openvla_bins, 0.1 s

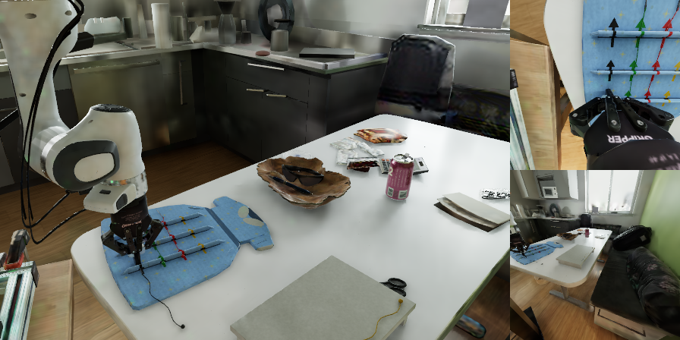R -259 197 859, 0 90 44, 88 -21 43, 1. Camera 572, 0 -90 -44

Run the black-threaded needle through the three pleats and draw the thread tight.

127 127 131 128 128 128 1
